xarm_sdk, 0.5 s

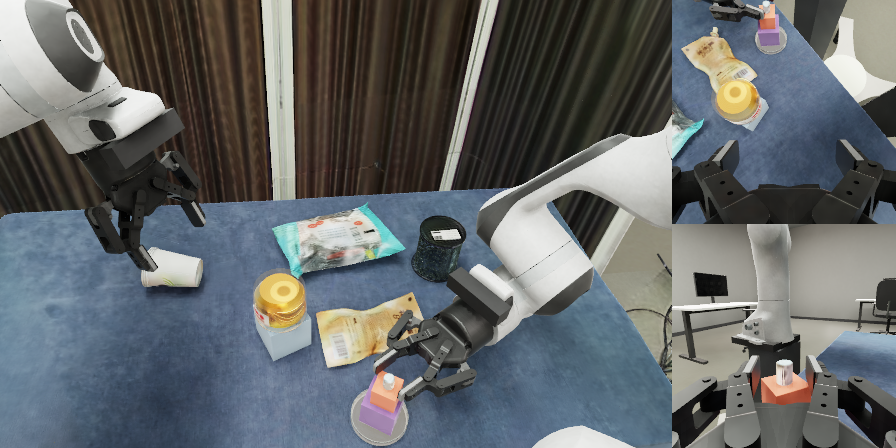R 294 -115 110, -57 82 0, 82 57 -1, 42. L 405 174 255, -22 -38 -90, -86 51 0, 85. Camera -57 -3 722, 73 -5 -68, -4 -100 3
right.set_servo_cartesian([294.3, -114.5, 109.8, -101.3, -89.3, 46.4])
right.set_gripper_position(417)
left.set_servo_cartesian([405.3, 173.9, 255.1, 180.0, -26.1, -120.4])
left.set_gripper_position(848)

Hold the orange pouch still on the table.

right.set_servo_cartesian([301.6, -122.7, 118.0, -112.4, -89.6, 57.3])
right.set_gripper_position(416)
left.set_servo_cartesian([405.6, 173.8, 255.0, 179.9, -26.2, -120.3])
